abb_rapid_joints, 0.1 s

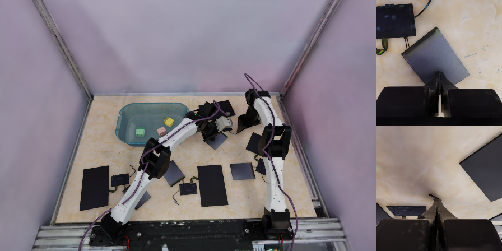R joints 0 150 140 -81 0 72, 485 -273 15, -3 1 -100, -95 -30 3, 0. L joints -40 153 140 -45 25 33, 434 -124 22, 10 -63 -77, -98 -17 1, 0. Camera -127 43 949, 57 -3 -82, -3 -100 2
T_ROB_R: MoveAbsJ [0.1,149.8,139.8,-80.8,0.2,72.4], vmax, fine, tool0;
T_ROB_R: g_MoveTo 0.0;
T_ROB_L: MoveAbsJ [-39.6,152.6,139.7,-44.5,24.6,33.0], vmax, fine, tool0;
T_ROB_L: g_MoveTo 0.0;

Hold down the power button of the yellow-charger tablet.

T_ROB_R: MoveAbsJ [0.3,150.2,144.3,-85.4,0.5,72.5], vmax, fine, tool0;
T_ROB_L: MoveAbsJ [-42.0,137.9,120.0,-43.3,20.7,42.1], vmax, fine, tool0;
